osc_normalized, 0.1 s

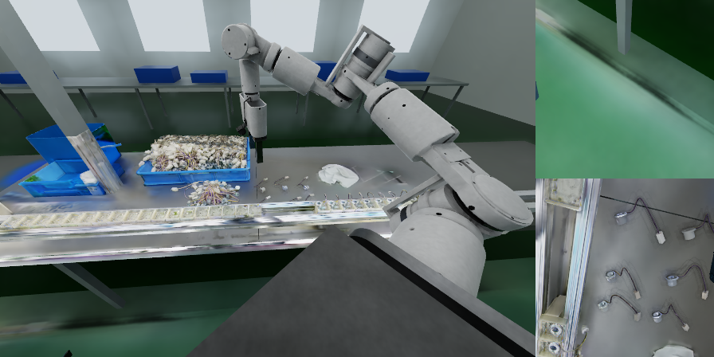R 505 -372 342, -1 -3 -100, 93 -37 0, 94. L 516 415 -110, 74 1 -67, 1 -100 0, 94. Base. Head -40 38. Camera 44 -34 669, 60 -51 -62, -65 -76 1

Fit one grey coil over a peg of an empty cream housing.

[0.000, 0.000, 0.000, 0.000, 0.000, 0.000, -1.00, 0.000, 0.000, 0.000, 0.000, 0.000, 0.000, -1.00, 0.030, 0.001, 0.012, 0.000, 0.000]
